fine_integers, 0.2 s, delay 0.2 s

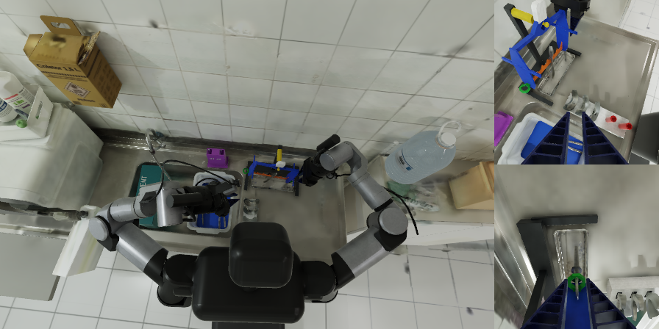R 405 -222 276, 1 23 -97, -100 9 1, 24. L 269 48 450, 26 -67 -70, -93 -36 0, 17. Camera 53 12 1326, 37 0 -93, 2 -100 1
40512,-22155,27642,-19991,21923,2456,2398,26890,4826,44951,21037,-14367,8821,1665

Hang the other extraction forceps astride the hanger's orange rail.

40338,-23080,29278,-20017,21943,2547,2354,26883,4812,44945,21030,-14372,8821,1582
